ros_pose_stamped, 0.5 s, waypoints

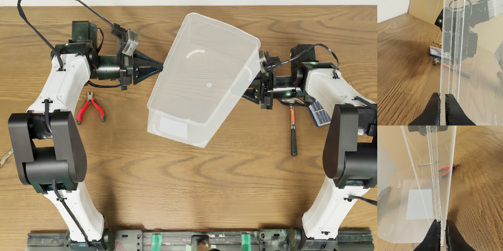R 379 -90 158, 3 99 -16, 90 -10 -43, 6. L 411 105 216, 8 -99 -14, -92 -13 36, 6. Camera 26 35 898, 32 -1 -95, -1 -100 0
right_pose: {position: {x: 0.3787, y: -0.0905, z: 0.1577}, orientation: {x: -0.650, y: -0.394, z: -0.354, w: 0.544}}
right_gripper: {position: 0.0061}
left_pose: {position: {x: 0.4110, y: 0.1045, z: 0.2159}, orientation: {x: 0.641, y: -0.399, z: 0.391, w: 0.526}}
left_gripper: {position: 0.0064}

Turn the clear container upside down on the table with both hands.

right_pose: {position: {x: 0.3714, y: -0.0714, z: 0.1200}, orientation: {x: -0.731, y: -0.203, z: -0.135, w: 0.637}}
right_gripper: {position: 0.0000}
left_pose: {position: {x: 0.4213, y: 0.1233, z: 0.1515}, orientation: {x: 0.734, y: -0.186, z: 0.216, w: 0.616}}
left_gripper: {position: 0.0000}
